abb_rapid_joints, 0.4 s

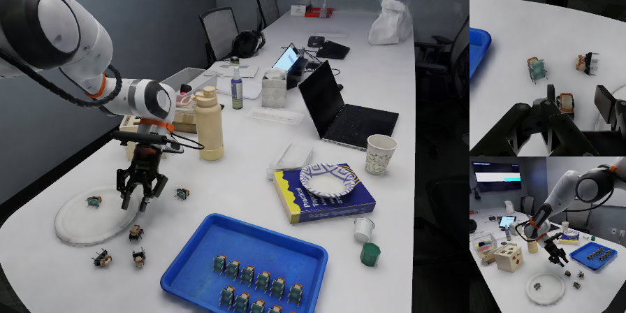R joints 19 60 -10 -78 8 84 -4, 456 98 93, -80 -14 -58, -17 99 0, 46. Camera 20 -385 641, 76 34 -56, 38 -92 -4
MoveAbsJ [18.7,60.4,-9.8,-77.8,8.2,84.0,-4.3], vmax, fine, tool0;
g_MoveTo 46.5;

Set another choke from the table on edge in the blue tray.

MoveAbsJ [19.0,62.8,-9.4,-79.3,7.6,89.0,-5.3], vmax, fine, tool0;
g_MoveTo 46.1;
